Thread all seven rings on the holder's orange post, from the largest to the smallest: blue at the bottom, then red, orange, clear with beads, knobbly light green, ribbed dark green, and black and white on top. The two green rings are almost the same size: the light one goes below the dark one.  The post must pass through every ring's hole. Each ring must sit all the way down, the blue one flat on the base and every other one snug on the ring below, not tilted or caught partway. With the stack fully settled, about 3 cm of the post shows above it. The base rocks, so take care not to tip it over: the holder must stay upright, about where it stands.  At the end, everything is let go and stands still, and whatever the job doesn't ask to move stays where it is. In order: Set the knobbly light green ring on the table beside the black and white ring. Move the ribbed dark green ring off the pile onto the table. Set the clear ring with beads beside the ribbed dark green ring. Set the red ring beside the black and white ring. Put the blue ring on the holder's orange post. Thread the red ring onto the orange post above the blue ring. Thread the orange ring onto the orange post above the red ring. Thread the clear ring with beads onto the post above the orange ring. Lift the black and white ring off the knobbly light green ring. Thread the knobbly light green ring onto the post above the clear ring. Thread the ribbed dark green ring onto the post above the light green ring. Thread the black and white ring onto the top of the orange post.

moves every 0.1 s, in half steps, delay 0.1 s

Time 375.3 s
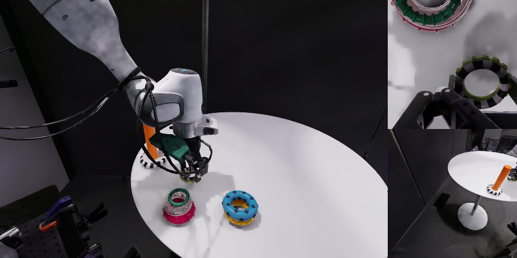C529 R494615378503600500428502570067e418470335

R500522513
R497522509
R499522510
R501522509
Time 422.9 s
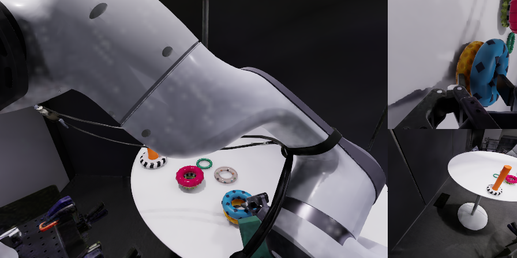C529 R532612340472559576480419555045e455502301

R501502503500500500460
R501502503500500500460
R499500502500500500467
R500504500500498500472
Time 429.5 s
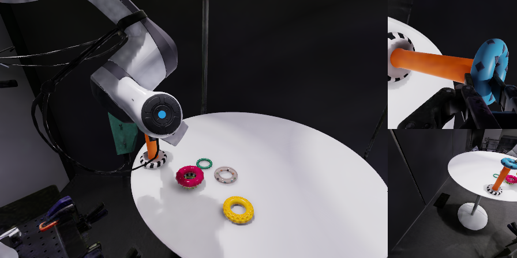C529 R458570400469544584484410541029e400457313

R510534501
R510534501
R510536501
R513550507
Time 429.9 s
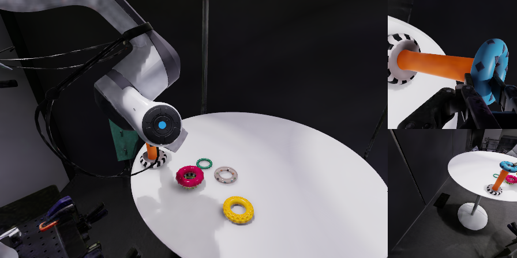C529 R458574400469544584484410541029e403458314

R516566510
R515578512
R515586512
R515588512
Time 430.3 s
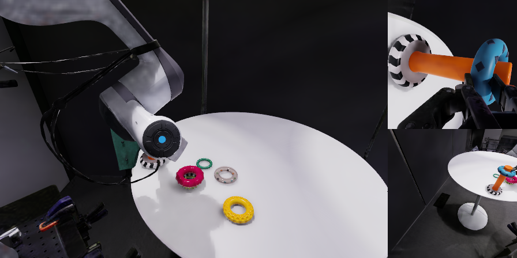C529 R458584400470544584484410541029e410461316

R515588512
R517588512
R517588512
R515566512
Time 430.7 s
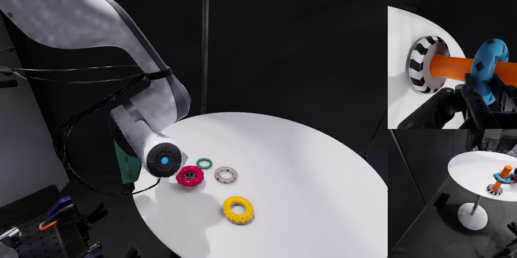C529 R458595400469544584484410541029e419465319

R516560510
R516554510
R514552507
R514542507
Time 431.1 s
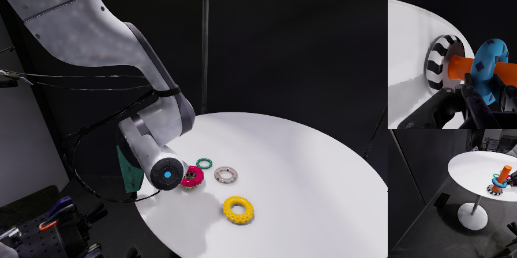C529 R458603400469544584484410541029e425470322

R513536505
R515532501
R515524501500500500514
R515518501500500500510
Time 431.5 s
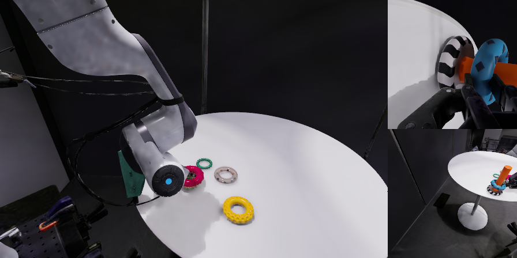C529 R458607400469544584484410541029e428472323

R515512501500500500510
R515510501
R514510503
R510510501
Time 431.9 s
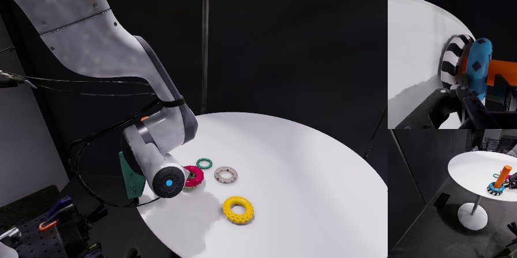C529 R459607400469544584484410541039e429473323

R506508502
R501504503
hold
hold
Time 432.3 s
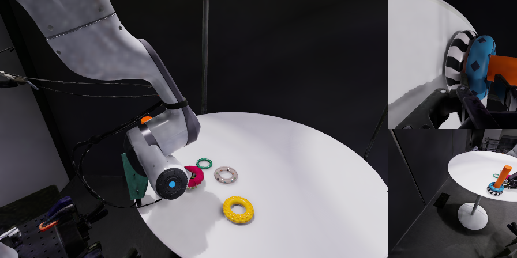C529 R460609401469544584484410541039e430474323

R496496499
R498494493
R500494487
R502492482
R503492480
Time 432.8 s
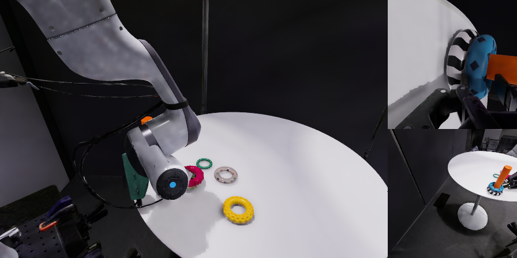C529 R461609400470545584484410542039e430474323

R501490479
R498490482
R494490487
R493490491
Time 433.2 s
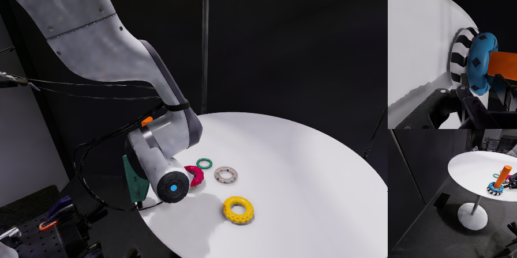C529 R462609398470545584484410542039e430474323

R493490491
R493490491
R493490491
R494490492
R498490493
